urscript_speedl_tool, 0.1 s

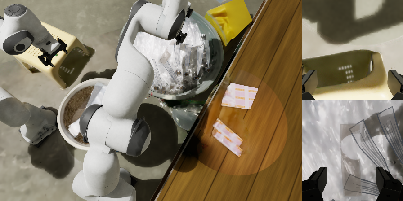R 98 746 568, 6 99 16, 84 3 -54, 60. L -484 830 507, -1 100 1, -60 0 -80, 85. Camera 1136, 0 95 32, 100 0 0

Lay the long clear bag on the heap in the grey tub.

halt
